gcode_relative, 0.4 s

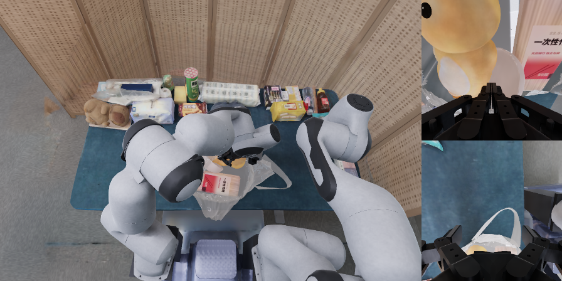R 335 -320 311, -1 3 -100, -100 2 1, 85. L 373 6 118, 2 54 -84, -100 9 3, 1. Camera -83 35 1160, 46 2 -89, 9 -100 2

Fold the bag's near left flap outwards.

T2 G91 G1 X0.8 Y9.2 Z-3.4 A0.0 B0.0 C0.0 S0.2
